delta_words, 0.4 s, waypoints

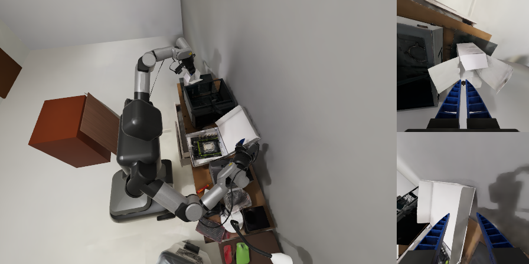R 311 904 448, 46 39 80, 75 31 -58, 66. L -58 883 1078, 11 96 27, -52 -18 83, 10. Camera 1120, 0 86 51, 100 0 0

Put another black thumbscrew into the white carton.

R right 0 tipaway 0 open 1 L right 9 down 64 away 60 cw 3 tipright 6 close 10
